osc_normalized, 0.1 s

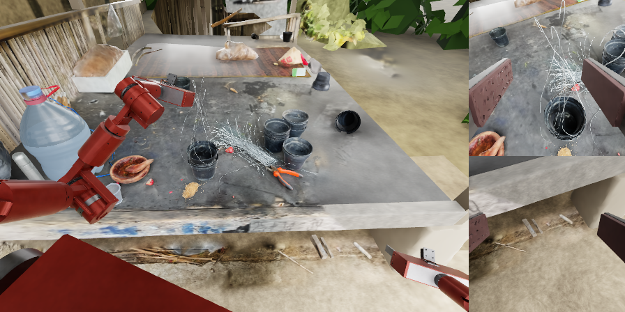R 601 -384 147, 73 4 -68, 4 -100 -1, 94. L 714 449 481, 88 15 -46, 9 -99 -15, 60. Base. Head 21 41. Camera 103 21 842, 70 26 -67, 36 -93 2

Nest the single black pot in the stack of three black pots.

done
